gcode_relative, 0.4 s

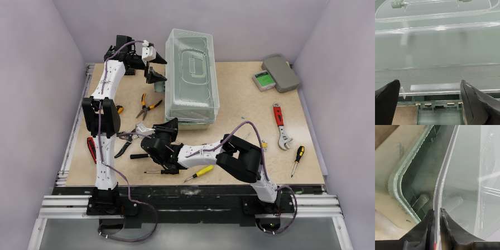R 310 66 155, 98 -2 -17, 17 -22 96, 5. L 528 107 219, 7 -97 -22, -98 -3 -18, 80. Camera -161 15 972, 48 -1 -88, -1 -100 0

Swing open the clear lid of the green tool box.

T1 G91 G1 X-0.6 Y-0.1 Z2.9 A1.0 B-0.2 C0.0 S0.0
T2 G91 G1 X-0.8 Y22.2 Z-1.1 A3.6 B0.5 C5.8 S77.0
